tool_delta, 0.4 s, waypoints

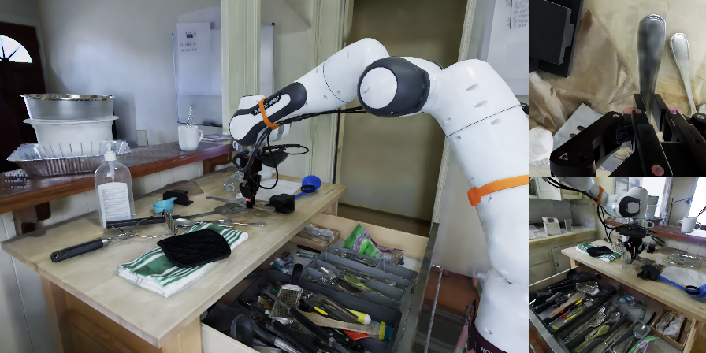R -43 376 991, -1 100 2, -33 1 -94, 16. Camera 430, 0 28 96, 100 -1 0

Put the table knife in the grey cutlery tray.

R511506483498502500484
